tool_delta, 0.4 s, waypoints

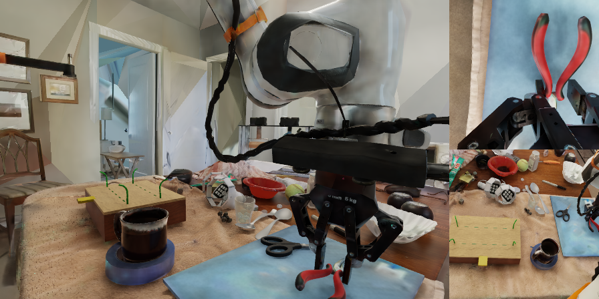R 155 186 305, -4 100 0, -77 -4 63, 28. Camera 233, 0 9 100, 100 -3 0

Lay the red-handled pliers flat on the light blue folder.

R491489510501497499472
